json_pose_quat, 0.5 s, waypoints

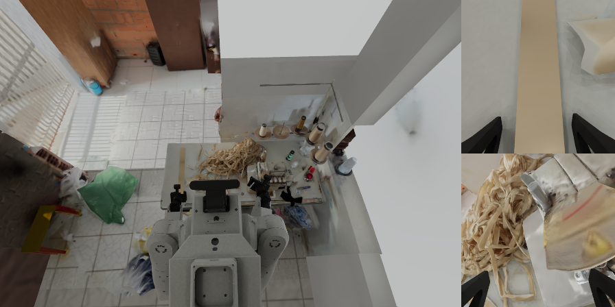R 371 -244 196, 80 2 -60, -30 -85 -44, 89. L 369 305 13, 70 4 -72, 1 -100 -4, 62. Camera -99 -43 1526, 45 -2 -89, -5 -100 0
{"right": {"position": [0.371, -0.244, 0.196], "rotation": [0.134, -0.860, 0.240, -0.429], "gripper": 0.089}, "left": {"position": [0.369, 0.305, 0.013], "rotation": [0.022, -0.926, 0.003, -0.376], "gripper": 0.062}}

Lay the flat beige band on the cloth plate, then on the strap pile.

{"left": {"position": [0.369, 0.304, 0.011], "rotation": [0.023, -0.926, 0.004, -0.377], "gripper": 0.007}}
